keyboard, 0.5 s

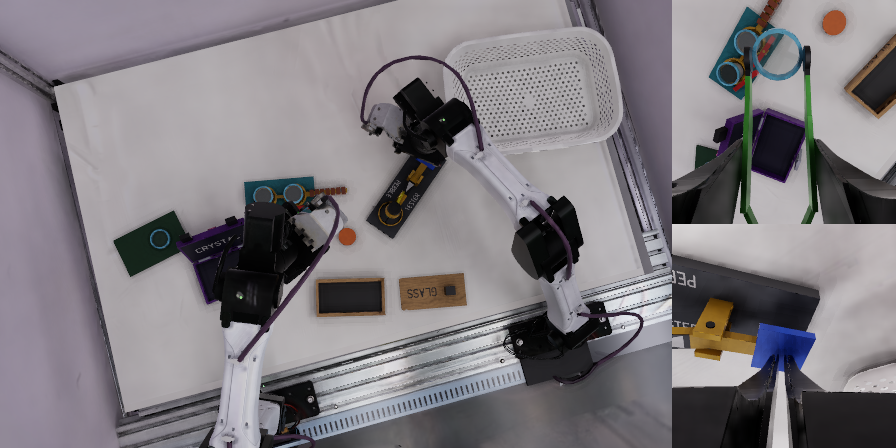R 190 1261 253, -13 99 4, 34 1 94, 0. L -80 1074 68, 30 86 41, 64 14 -75, 50. Camera 1322, 0 100 9, 100 0 0

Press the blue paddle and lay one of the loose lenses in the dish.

R> f3 L> d51 f40 w6 k5 e8 j1 x11
